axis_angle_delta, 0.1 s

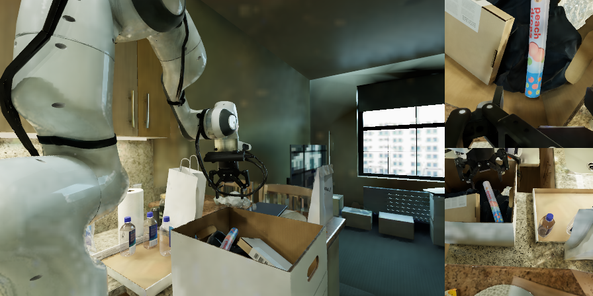R 537 89 326, 3 -2 -100, -37 93 -3, 88. Camera -106 -354 514, 80 59 0, 59 -80 -1

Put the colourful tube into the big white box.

position: -0.1 -0.2 0.3; rotation: 0.58 0.25 0.77 1.5; gripper: 8.8
